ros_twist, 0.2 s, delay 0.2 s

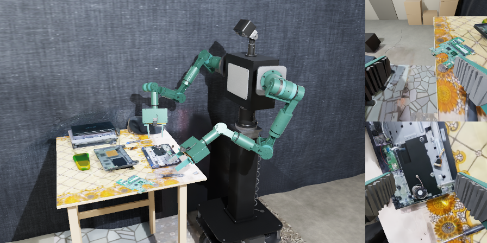R 510 -109 103, 9 30 -95, 95 -30 -1, 73. L 538 334 129, 87 7 -49, 7 -100 -3, 80. Camera 991 1676 867, -32 -88 -34, -94 34 0

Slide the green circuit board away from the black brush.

right_twist: {linear: {x: 0.000, y: 0.000, z: 0.000}, angular: {x: 0.00, y: 0.00, z: 0.00}}
right_gripper: {position: 0.073}
left_twist: {linear: {x: 0.023, y: -0.036, z: -0.023}, angular: {x: -0.04, y: 0.03, z: -0.02}}
left_gripper: {position: 0.079}
